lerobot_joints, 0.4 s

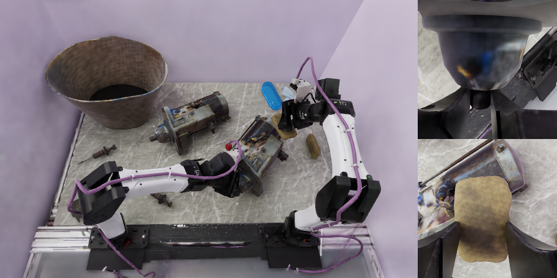R joints -8 85 83 -55 -26 -19, 346 -286 222, 53 37 -76, 38 -91 -18, 52. L joints -66 96 62 -13 4 -40, 138 -101 104, 21 -65 -73, -53 -70 48, 22. Camera -165 20 960, 52 -3 -86, -1 -100 3
{"right_j1.pos": -7.7, "right_j2.pos": 85.5, "right_j3.pos": 82.7, "right_j4.pos": -55.2, "right_j5.pos": -26.3, "right_j6.pos": -18.8, "right_grip.pos": 59, "left_j1.pos": -66.4, "left_j2.pos": 95.6, "left_j3.pos": 61.7, "left_j4.pos": -13.4, "left_j5.pos": 4.3, "left_j6.pos": -40.0, "left_grip.pos": 25}

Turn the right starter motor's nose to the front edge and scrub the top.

{"right_j1.pos": -7.7, "right_j2.pos": 85.5, "right_j3.pos": 82.7, "right_j4.pos": -55.2, "right_j5.pos": -26.3, "right_j6.pos": -18.8, "right_grip.pos": 39, "left_j1.pos": -75.5, "left_j2.pos": 101.6, "left_j3.pos": 71.7, "left_j4.pos": -13.1, "left_j5.pos": -9.2, "left_j6.pos": -61.0, "left_grip.pos": 0}
